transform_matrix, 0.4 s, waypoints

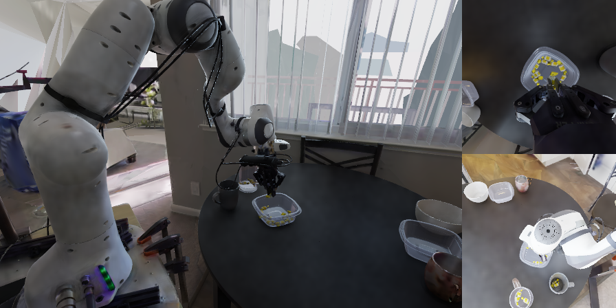R 613 56 111, 7 -19 -98, -31 93 -21, 15. Camera 21 -518 611, 53 76 -38, 82 -57 1
matrix: -0.949 -0.306 0.070 0.613 -0.314 0.929 -0.194 0.056 -0.006 -0.206 -0.979 0.111; gripper: 0.015

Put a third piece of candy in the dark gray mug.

matrix: -0.951 -0.309 0.005 0.527 -0.309 0.951 -0.021 0.189 0.001 -0.021 -1.000 0.150; gripper: 0.000
